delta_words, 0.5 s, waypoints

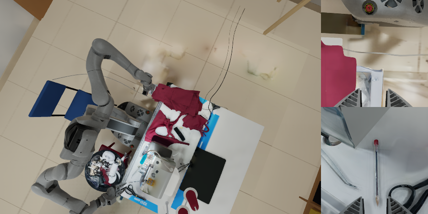R -330 1147 -657, 61 79 7, 12 0 -99, 29. L -105 1190 251, 0 100 -2, -92 1 40, 32. Camera 1206, 0 100 7, 100 0 0

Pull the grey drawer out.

R away 1 open 1 L left 2 down 10 away 8 tipaway 1 cw 1 open 1
